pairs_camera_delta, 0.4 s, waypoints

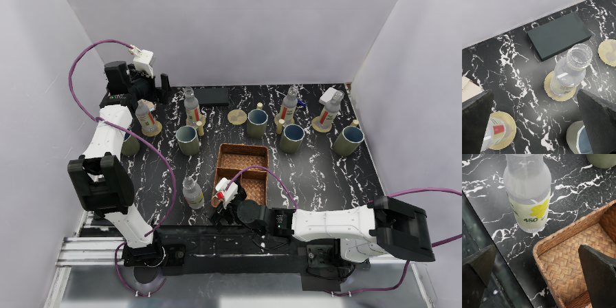R -47 154 745, -77 -31 56, 57 -72 40, 90. L -254 -239 840, 37 -55 75, 92 32 -21, 90. Camera 853, -1 -50 -86

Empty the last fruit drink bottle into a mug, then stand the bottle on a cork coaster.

R: position x=-12 y=-7 z=-12 rotation rx=+0.9 ry=-3.4 rz=-0.2 grip=+1 | L: position x=+1 y=+0 z=+0 rotation rx=+0.2 ry=+0.0 rz=+0.1 grip=+1
